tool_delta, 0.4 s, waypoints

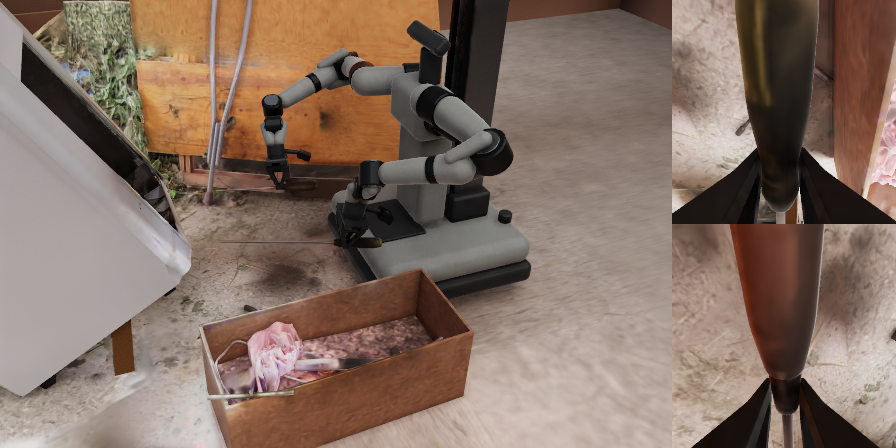R -180 1091 1814, 8 96 -27, 3 -28 -96, 18. L 25 1024 1412, -20 98 -1, 22 4 -97, 22. Camera 1323, 0 56 83, 100 0 0

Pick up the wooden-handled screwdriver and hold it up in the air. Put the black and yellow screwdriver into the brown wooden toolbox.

R493505482493502475482 L523618491498492487478
